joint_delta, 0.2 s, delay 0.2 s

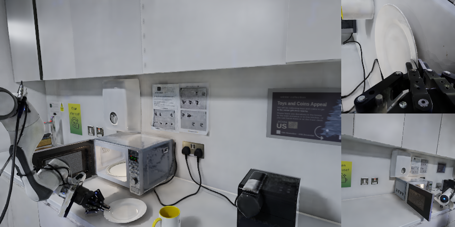R joints -12 -2 31 -155 -87 122 60, 440 -41 30, 46 -75 -48, -25 40 -88, 7. Camera -91 -802 579, 80 59 -13, 60 -80 -2

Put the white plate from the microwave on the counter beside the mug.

R496533494519484495508493
